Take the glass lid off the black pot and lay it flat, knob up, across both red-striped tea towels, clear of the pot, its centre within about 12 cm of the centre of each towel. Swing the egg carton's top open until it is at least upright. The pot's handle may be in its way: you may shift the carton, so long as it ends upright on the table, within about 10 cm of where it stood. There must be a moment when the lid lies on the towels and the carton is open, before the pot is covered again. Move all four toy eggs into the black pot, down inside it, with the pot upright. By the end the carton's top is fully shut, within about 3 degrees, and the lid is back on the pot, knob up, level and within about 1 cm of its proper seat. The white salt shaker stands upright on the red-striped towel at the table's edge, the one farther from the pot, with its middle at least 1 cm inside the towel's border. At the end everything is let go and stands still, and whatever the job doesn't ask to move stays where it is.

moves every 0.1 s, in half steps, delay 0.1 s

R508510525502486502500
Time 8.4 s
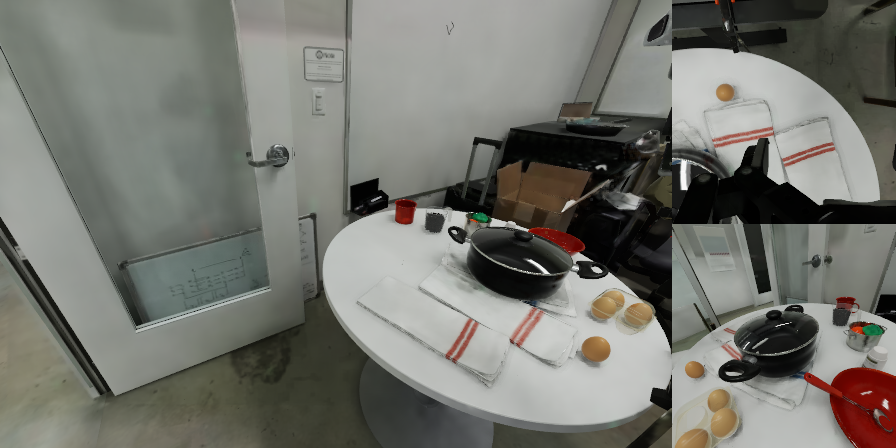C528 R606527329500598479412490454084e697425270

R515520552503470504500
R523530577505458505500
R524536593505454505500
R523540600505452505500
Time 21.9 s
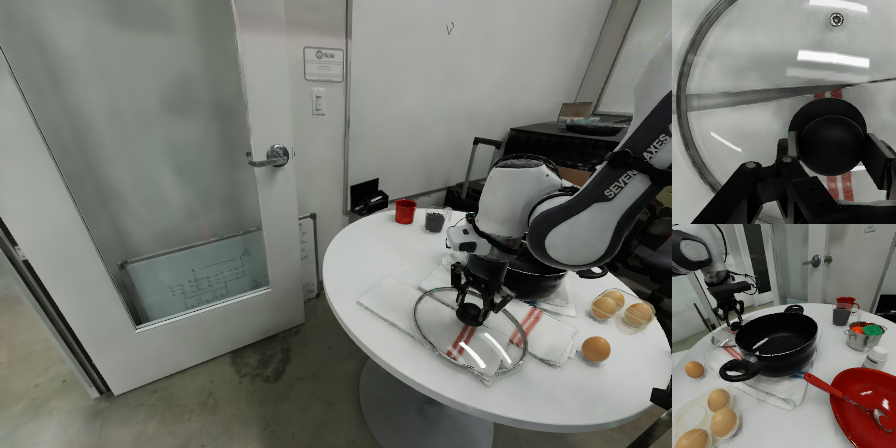C528 R578617362500600500557500418046e638462325

R505500503
R505502503
R504502501
hold
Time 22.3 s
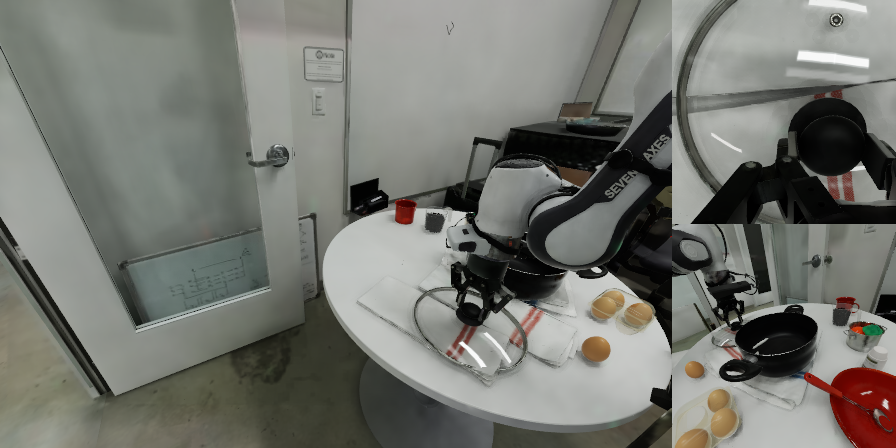C528 R578617363500600500557500418046e637462325

hold
R504500501500498500526
R504500501500498500526
R502500502500498500526
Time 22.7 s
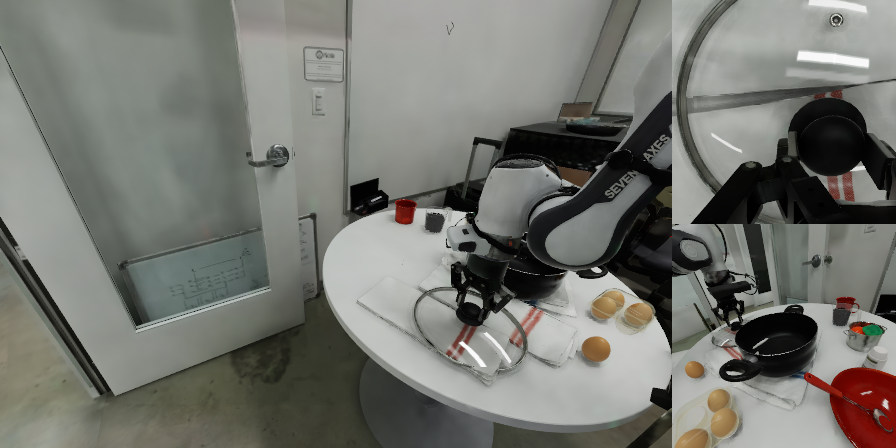C528 R579617363500600500557500418048e637462325

R500500498498500500521
R493496493498500502513
R492494491
R492494491
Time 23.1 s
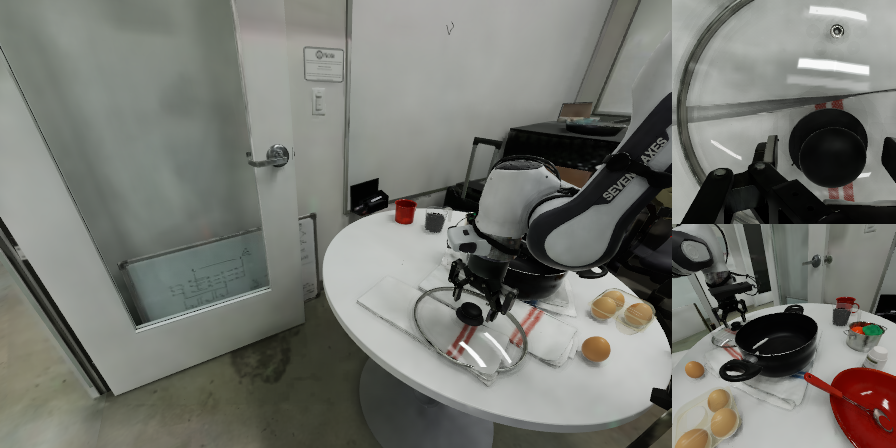C528 R580618364501600501557500418072e637463325

R495494493
R495494495
R498496498
R500496500
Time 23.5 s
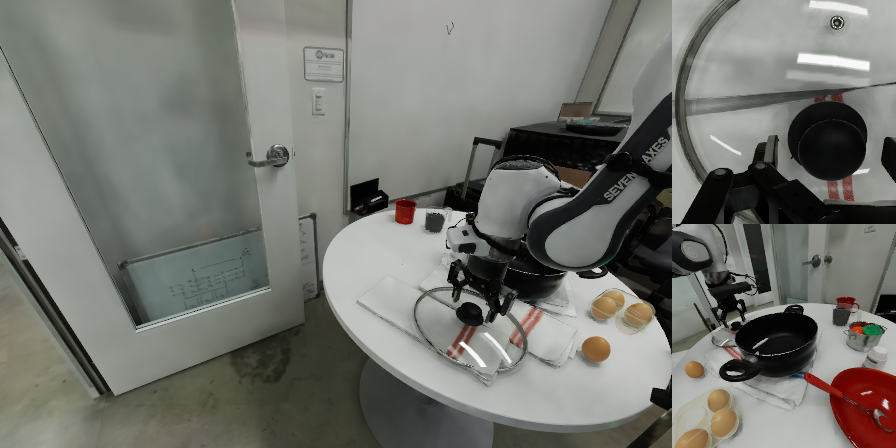C528 R579617363501600500557500418072e637463325

R502496500
R502496500
R502468500
R502438500
R504414497
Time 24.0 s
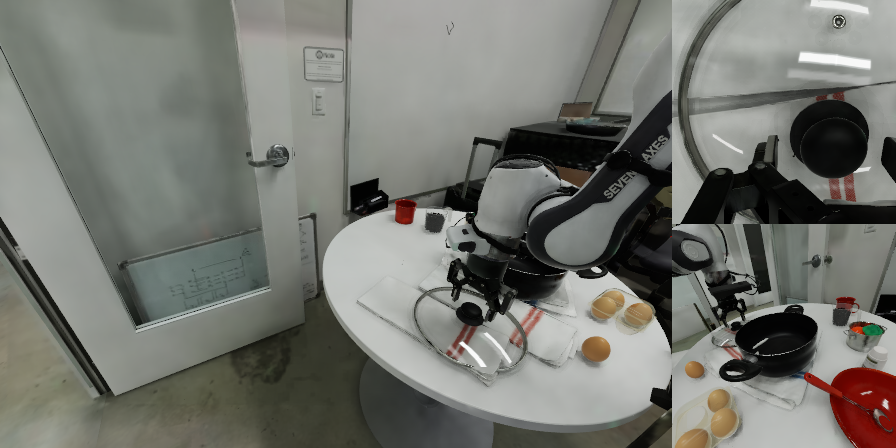C528 R578616364500600501557501418072e638462325

R511400490
R522394486
R528394483497502496500
R552408481499502496460
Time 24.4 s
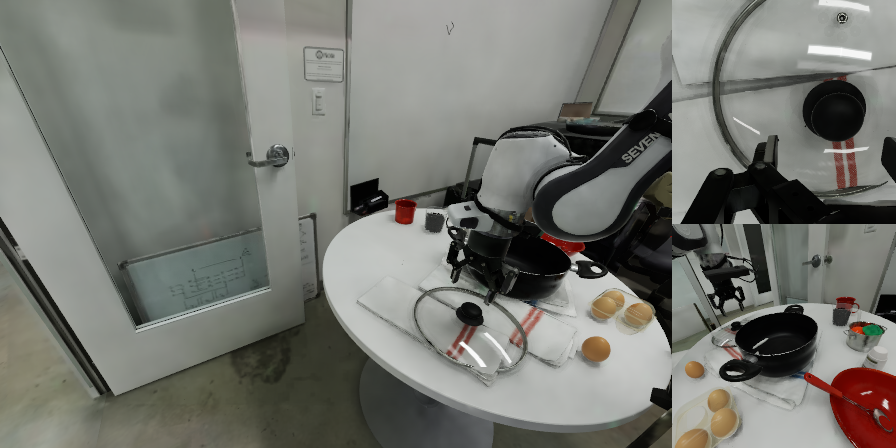C528 R576603365498600502556503417072e643454322

R572422480499504496460
R595448476499504496460
R608468476499504496469
R614482477499502496478
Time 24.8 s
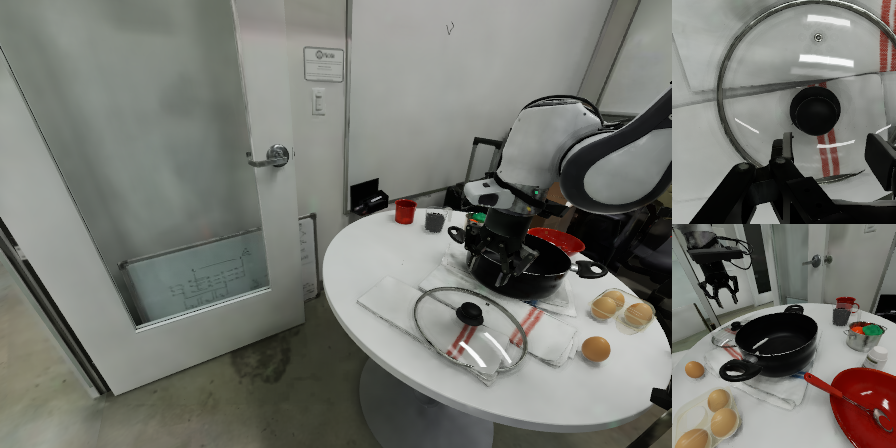C528 R583592364498600502554503416048e650445317

R610490482500500500486
R609492484502500502495
R607494486
R605492485502500502500
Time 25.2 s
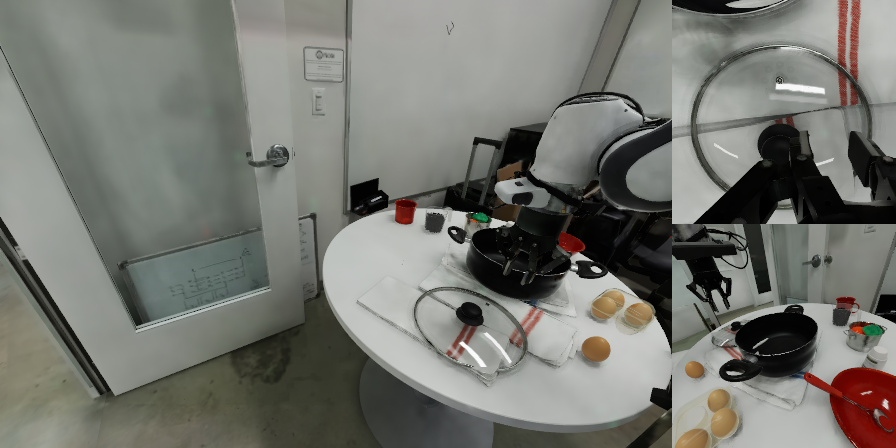C528 R599592363500600502553502415030e657440316

R603490485503500504500
R603490487505500503500
R603490487
R603490487504500501500
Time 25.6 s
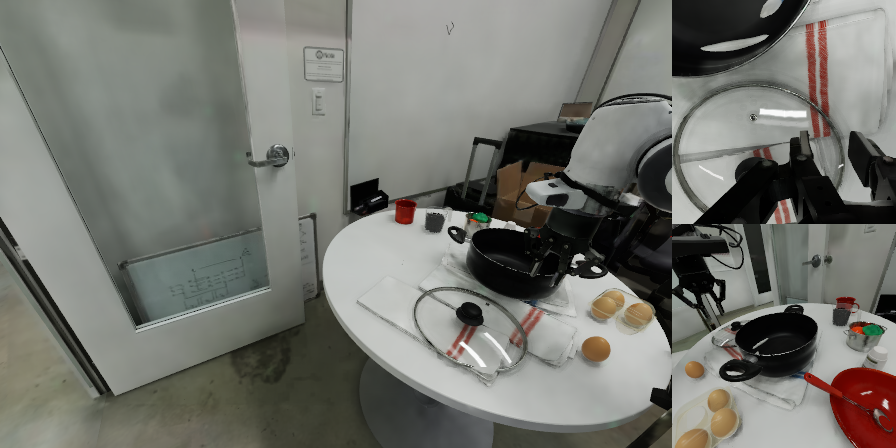C528 R613592362499600502552503414030e663436314

R603490487504502501500
R602490489
R602490489
R602490489505500503500
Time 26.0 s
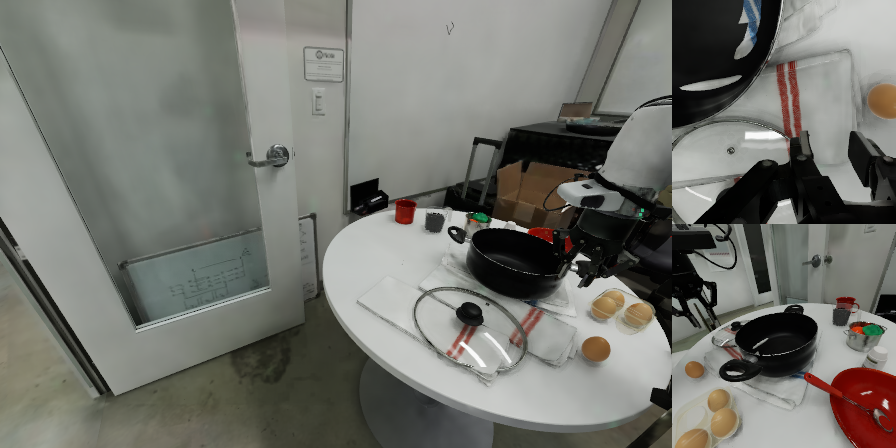C528 R628592361499600503550503413030e669434313

R602490489
R599490488505500503500
R597490488
R567490489
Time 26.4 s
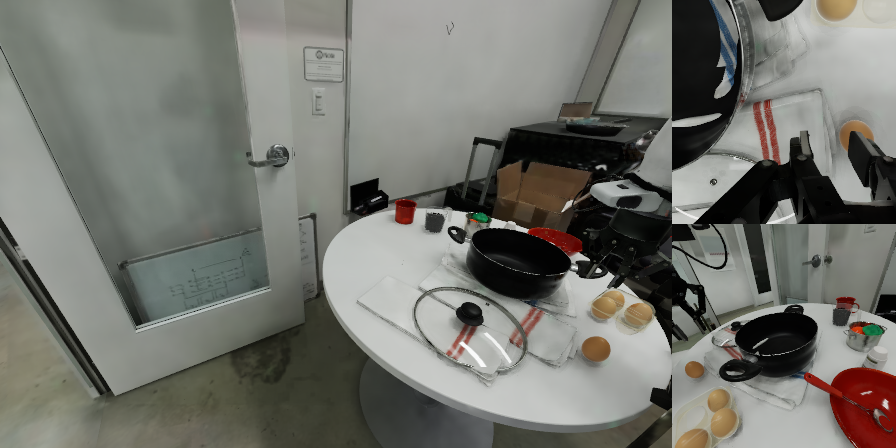C528 R643592360498600504549504413030e675432311

R561492490504500501500
R553494491
R553496491
R541496493
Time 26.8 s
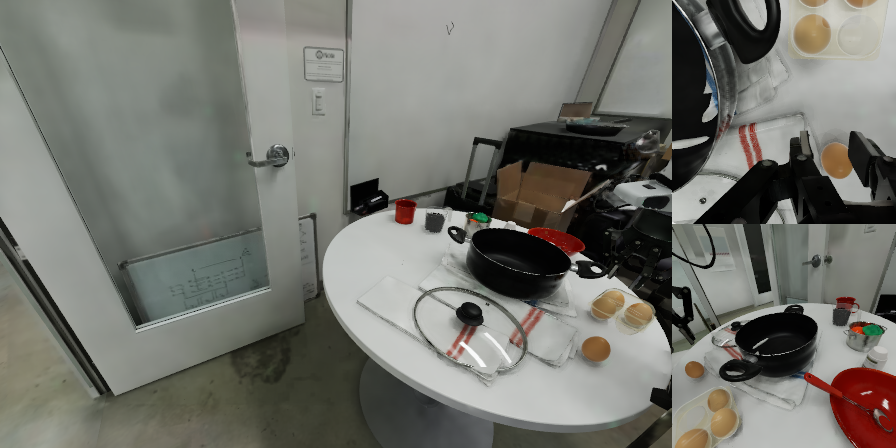C528 R652591359498600505548505412030e679430310

R532504495504498501500
R524510496
R521514494
R519518495
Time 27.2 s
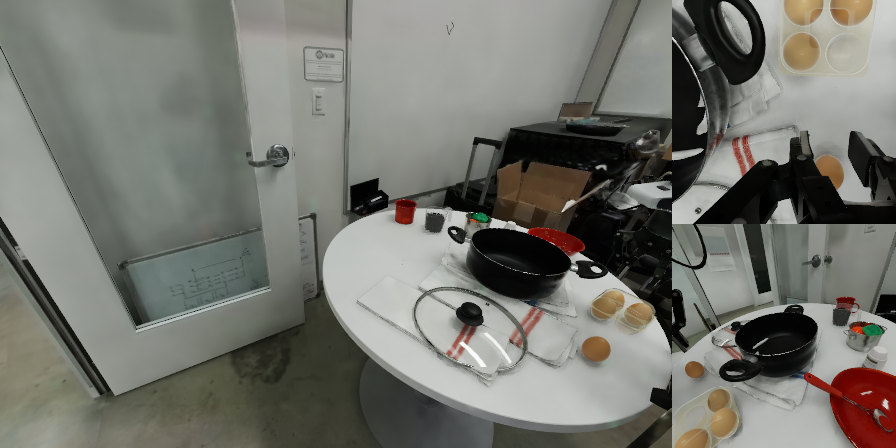C528 R657592359497600506547506412030e680430311

R518522497502498502500
R518524497
R518524497
R516524497
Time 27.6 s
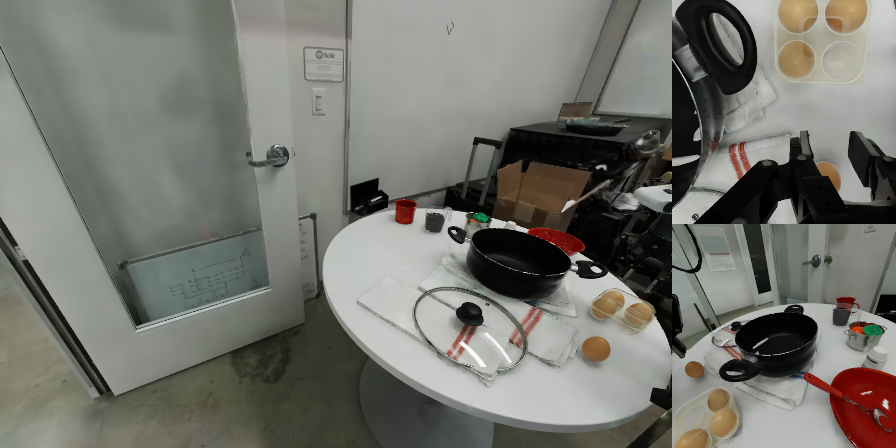C528 R659593358497600507547507412030e681431313

R510518498
R506514497
R502512500
R502510500
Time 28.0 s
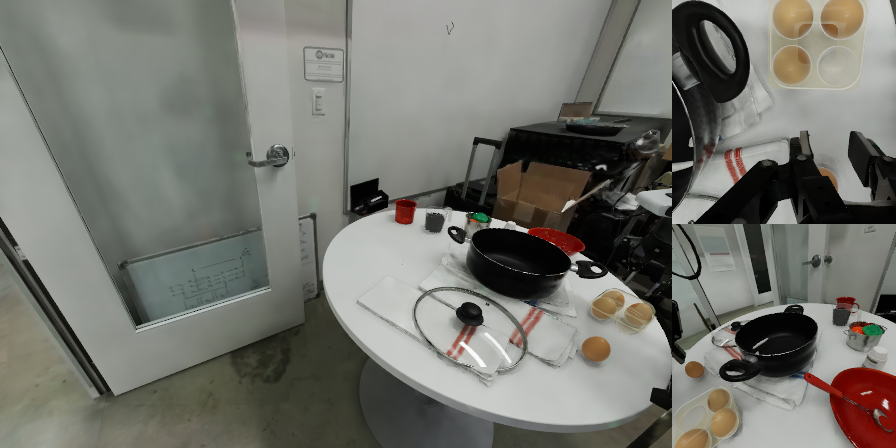C528 R661595358497600507546507412030e681432315

R502508500
R502508500
R502508500
R502506500
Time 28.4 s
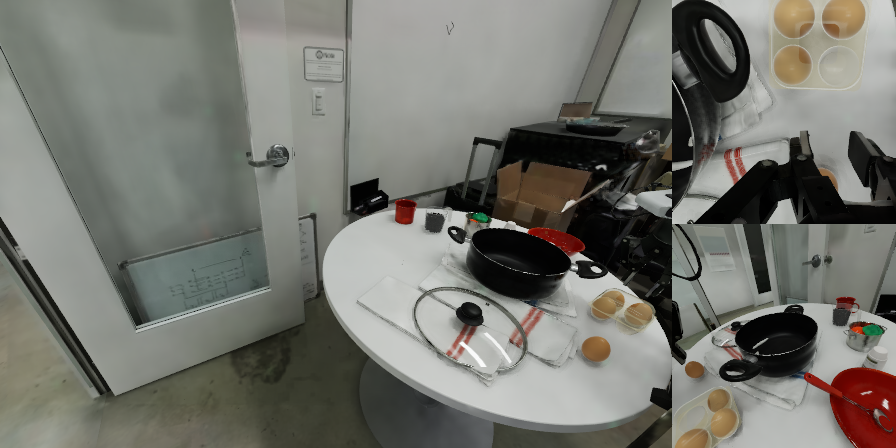C528 R661595358497600507547508412030e681432316

R502504500
hold
hold
hold
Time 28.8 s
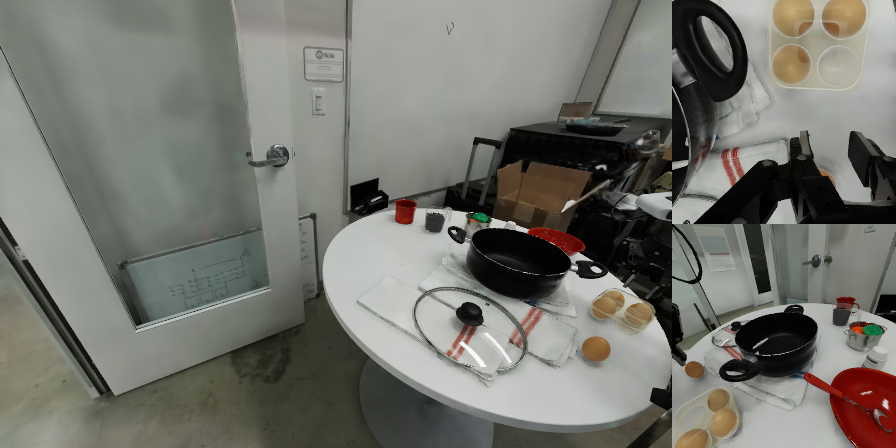C528 R661596358496600507548508413030e681433317

hold
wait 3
R500526502
R500554502
R500576500
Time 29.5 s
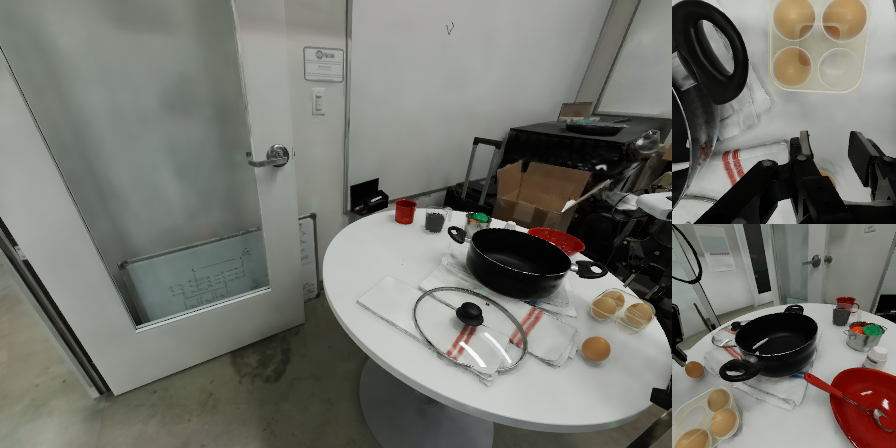C528 R662597358496600508548508413030e680434319

R496586499
R492574501
R492566503
R493554505
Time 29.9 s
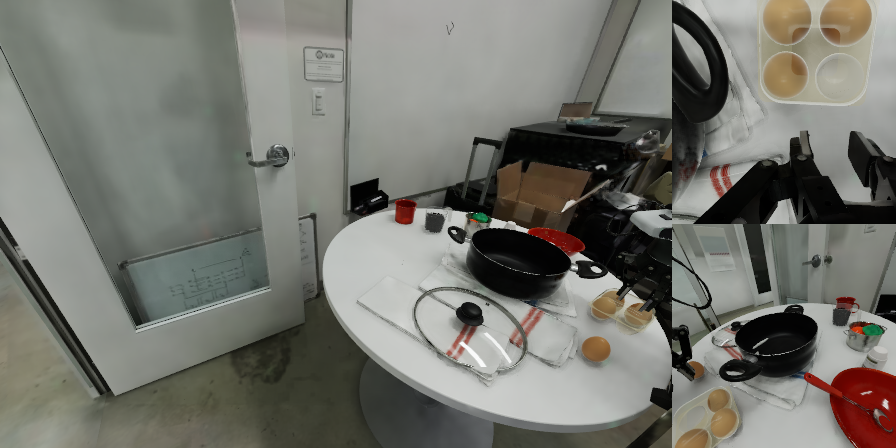C528 R662606358496600507547508412030e677441329

R493546505
R492534503
R492528503
R492526503
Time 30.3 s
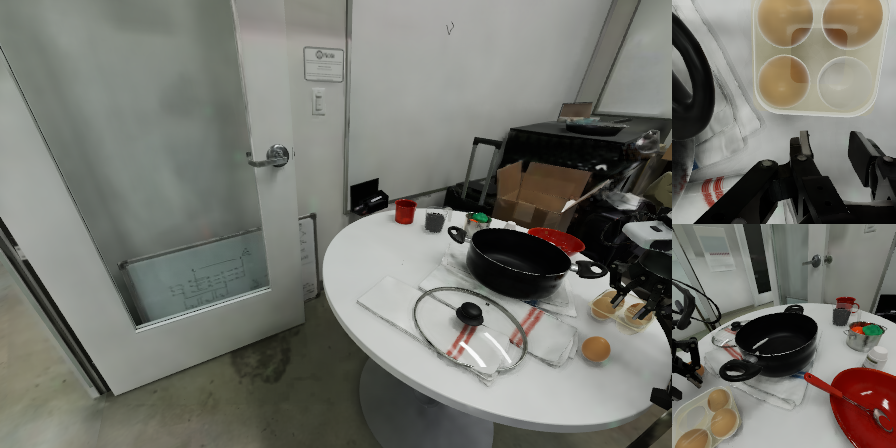C528 R662612358496600507547508412030e675447336

R492524503
R492526501
R492526501
R494524501
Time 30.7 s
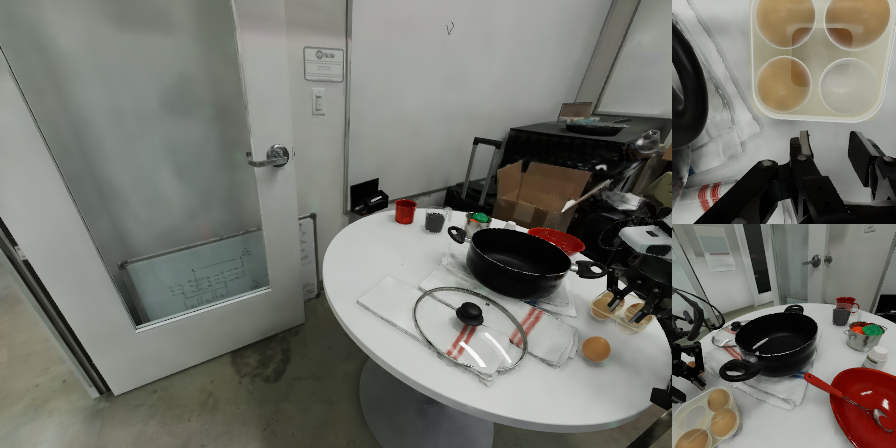C528 R662615358496600507547508412030e674449338

R494518501
R494512503
R494508503
R492506503
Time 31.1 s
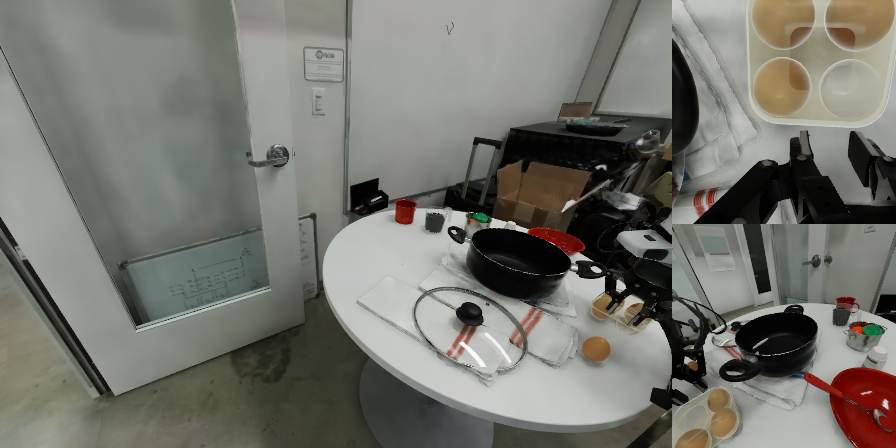C528 R662617358496600507547508412030e674452340

R492504501
R494504501
R494504499
R496504501
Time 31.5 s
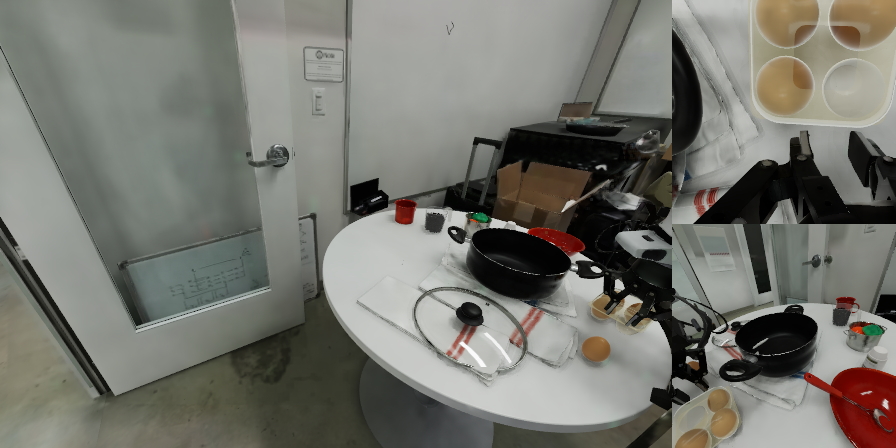C528 R662617358496600507548508413030e673452340

R498502500
hold
hold
hold
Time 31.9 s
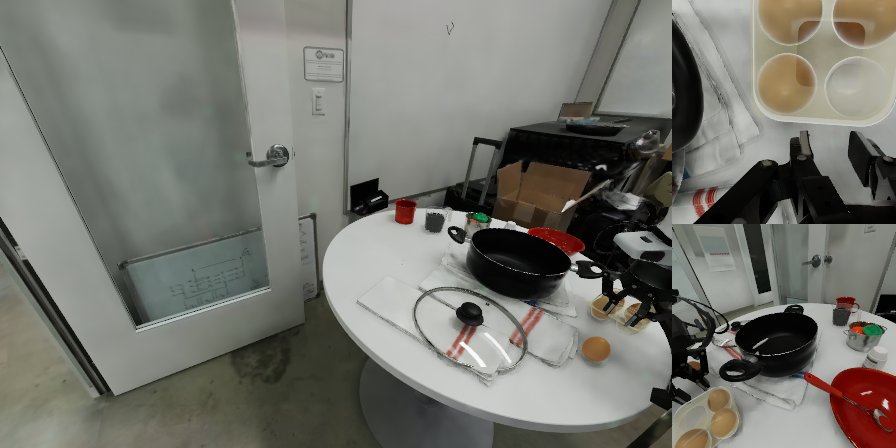C528 R661617358497600507549508413030e672452341

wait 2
R509498503500504500500
R517498507
R525498514500506500500
R529498517
R530498519498506502500
R532498519
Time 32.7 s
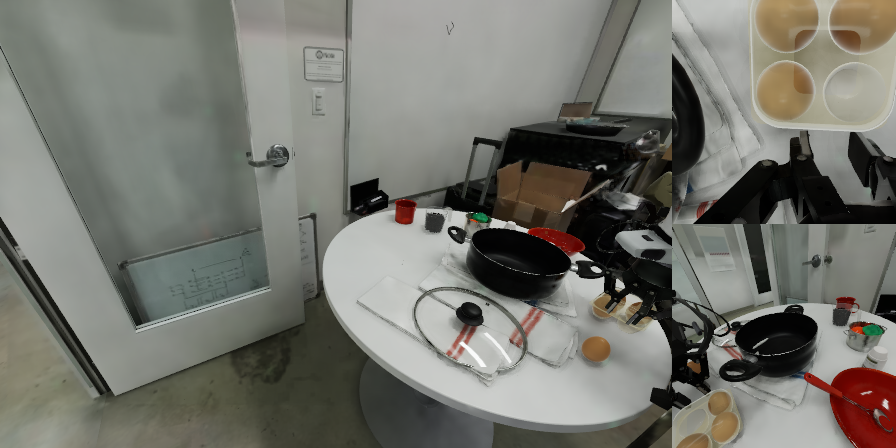C528 R664617360498600508546508412030e673452341

R532500519498504502500
R533500517
R533500517496502501500
R531500515
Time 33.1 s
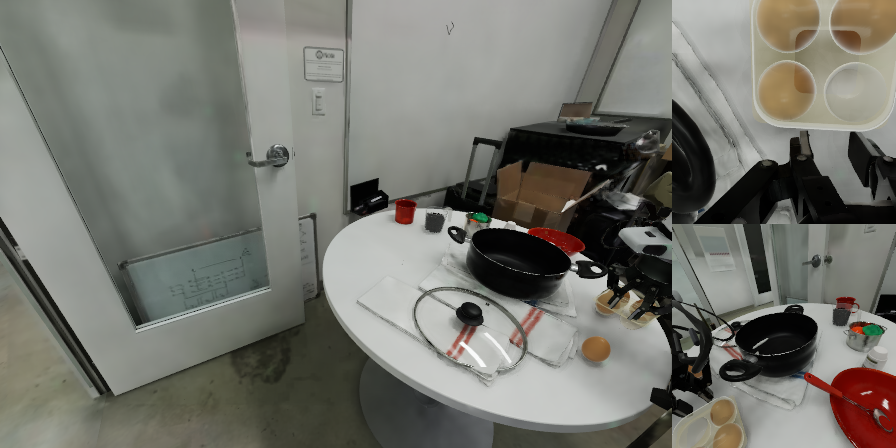C528 R669617363497600509543509410030e677452342

R533502515496502501500
R533502515
R535502514494500501500
R535502514494500501500
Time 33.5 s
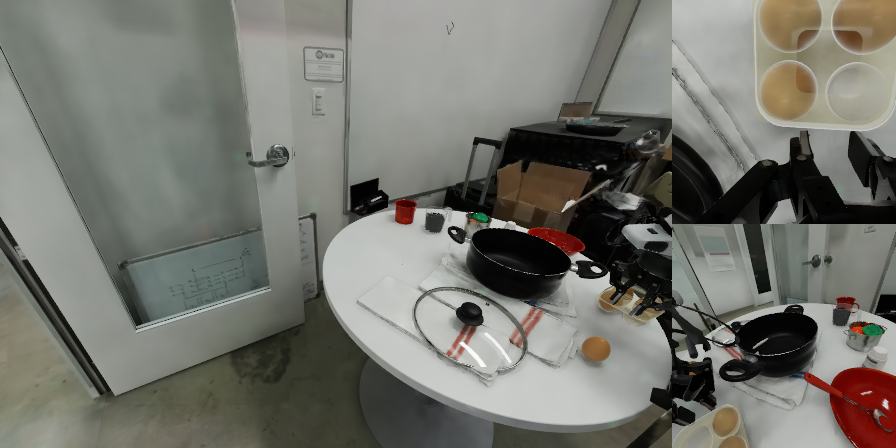C528 R673617366497599510540510409030e680452343

R537502514494500501500
R537502514494500501500
R528496508494498501500
R519490503494496499500
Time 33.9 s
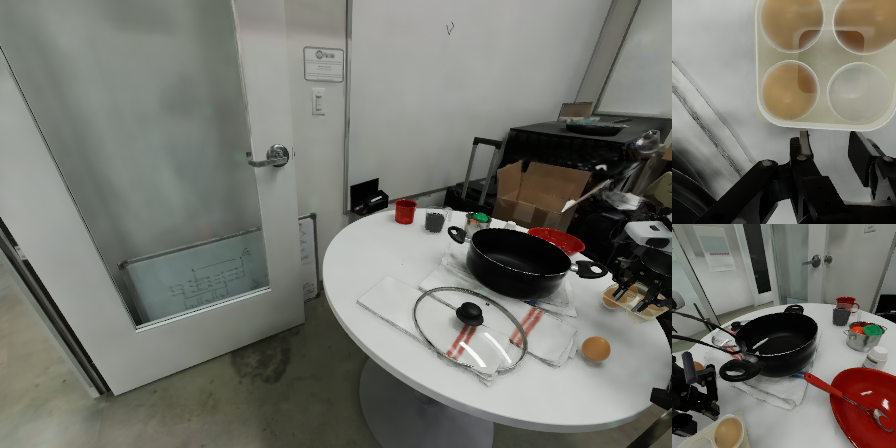C528 R677617369497599510537510408030e684452343

R510466498494496499500
R505440495494496499500
R512430498494512501500
R519426495492528501500
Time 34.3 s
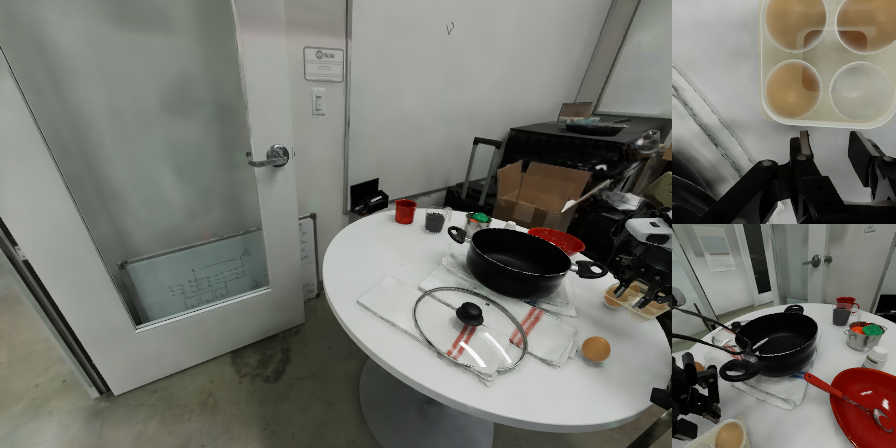C528 R678615371498600510536510407030e686450342

R533438490490542504540
R545454490490548504540
R553468491490552504540
R558478492490554504540
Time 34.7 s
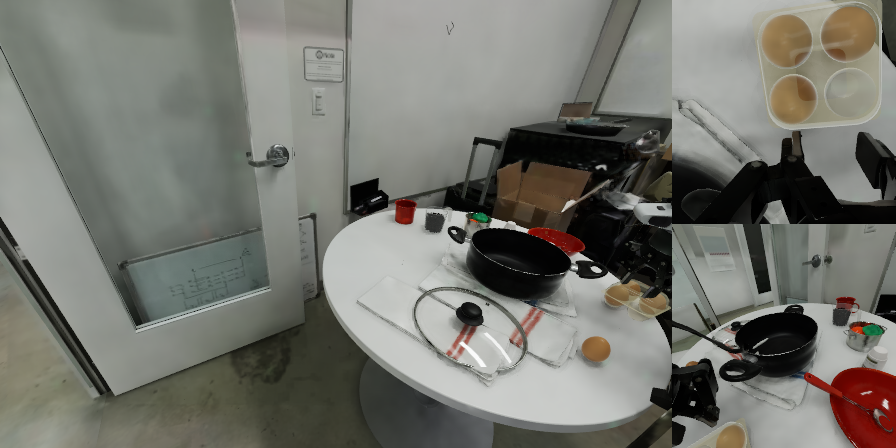C528 R683608373498600509517509402044e690444336

R556484493490554504536
R552486497490554504527
R534486496492538503519
R529486501492534503511
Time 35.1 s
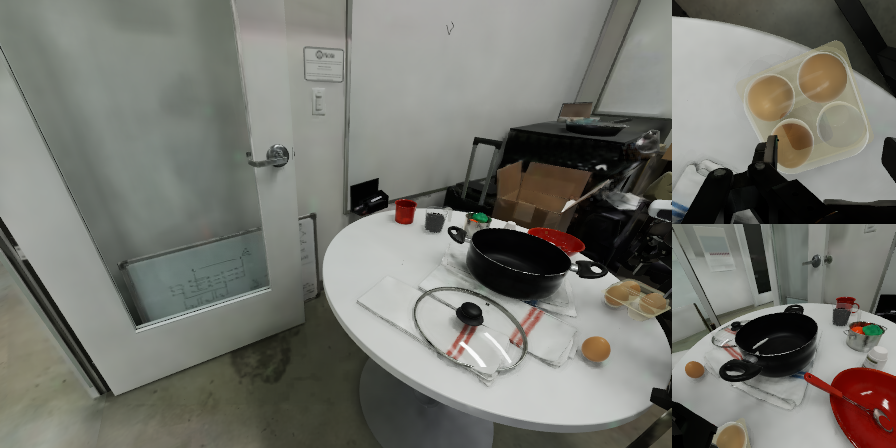C528 R692608374500600507491507401077e695443335

R526486500492532503500
R527486502493532505500
R518486499495524505500
R518486499495522505500
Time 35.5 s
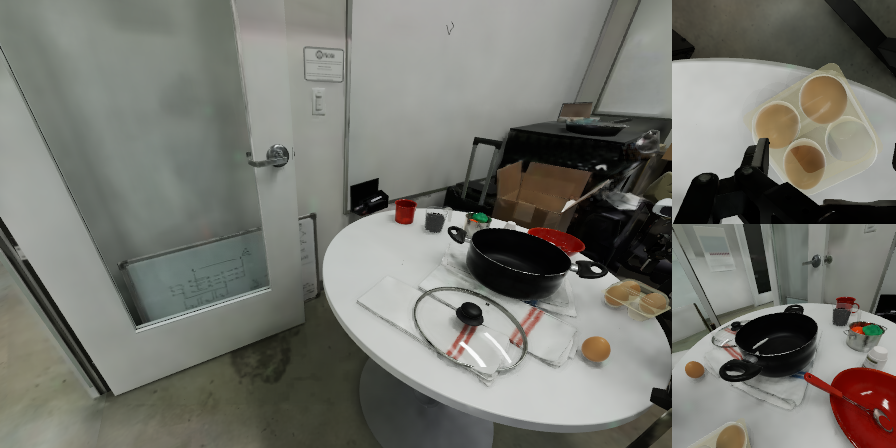C528 R697608375500600506475506403084e697443334

R514486498492520503500
R514486498492520503500
R514486498492520503500
R516486497494520503500
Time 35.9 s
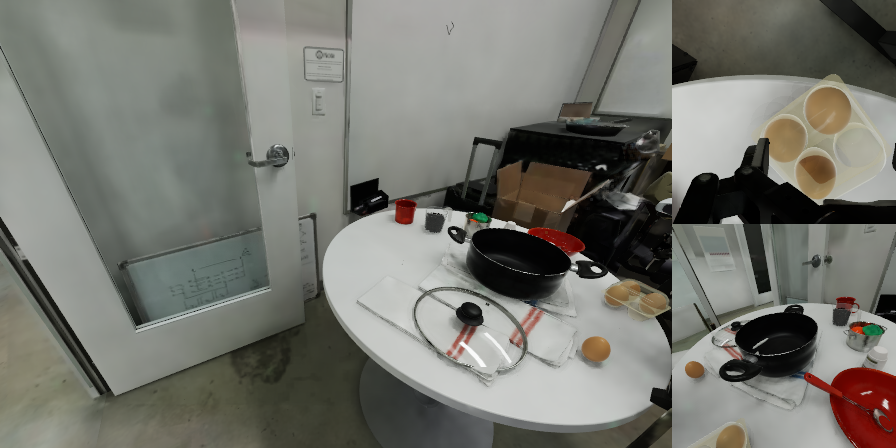C528 R699608375500600506466505406084e698443334

R518486497494518503500
R513486496494512503500
R509488494494508503500
R505488493494504503500
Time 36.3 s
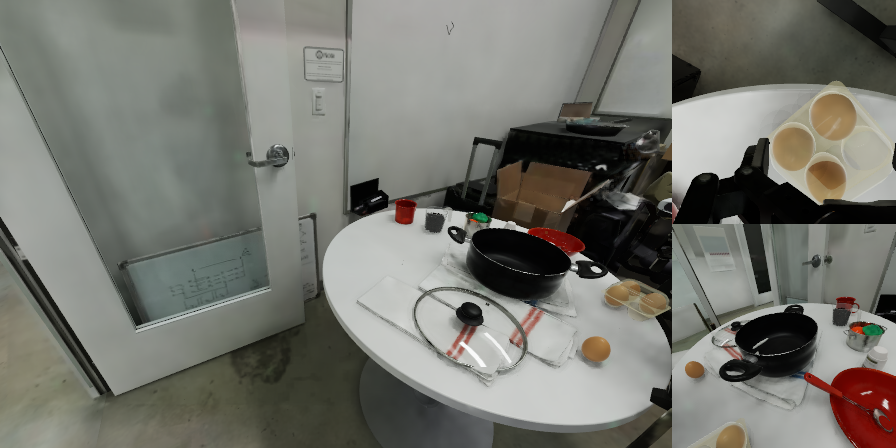C528 R701608376500600506459505409084e699443334

R503488491494504503500
R501488492494504503500
R501488492494502503500
R499488494494502503500
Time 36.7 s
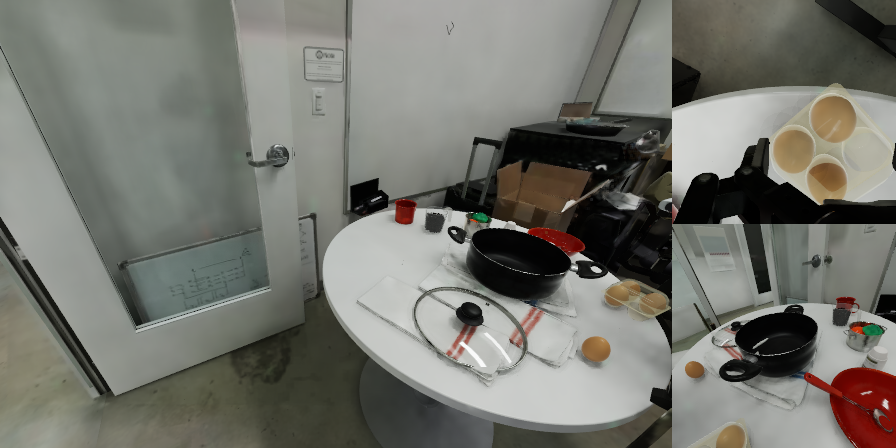C528 R702607376500600505458504409084e699443334

R497488496
R498492498
R498496498
hold
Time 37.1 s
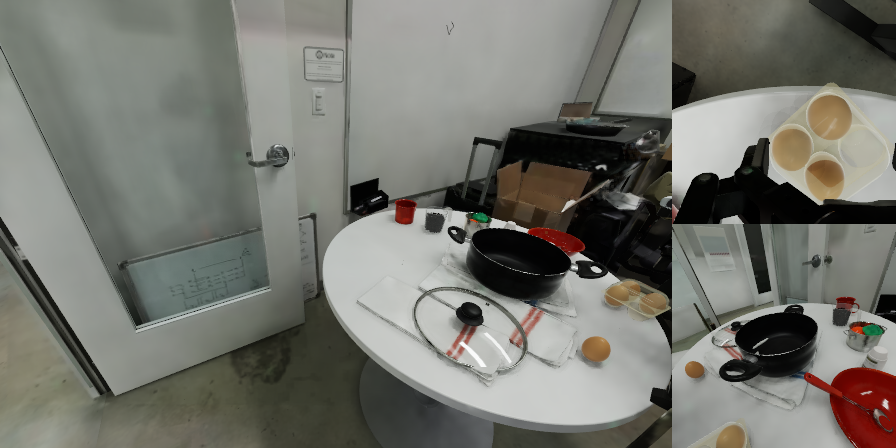C528 R702606376499600503457502410084e700441332

R499504496
R499504496
R499504496
R499504496
R501504496
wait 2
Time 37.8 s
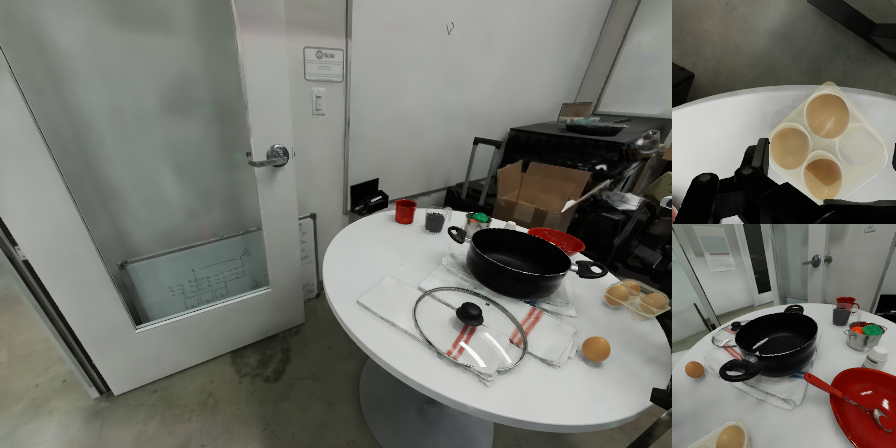C528 R702606375499600503457502410084e700441332

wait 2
R515522493502502500500
R528542483502506500500
R528540485502506500500
R523550490502506500500
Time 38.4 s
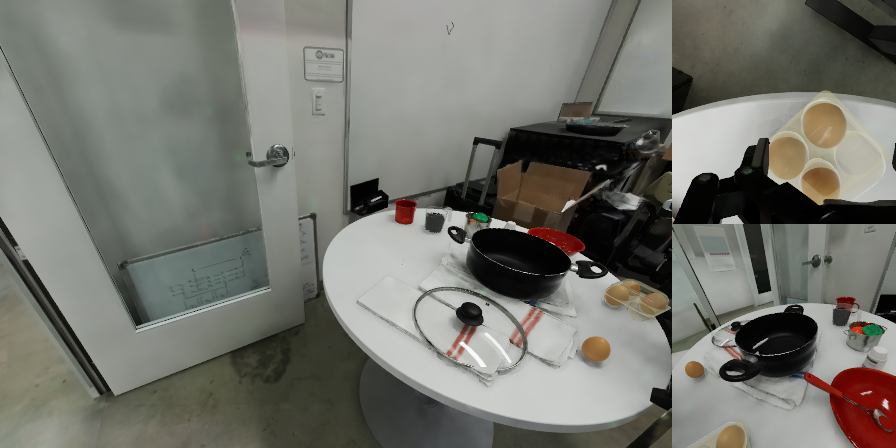C528 R704608373499600502455501410084e701443333

R514552498
R505542507
R502544514
R501542518
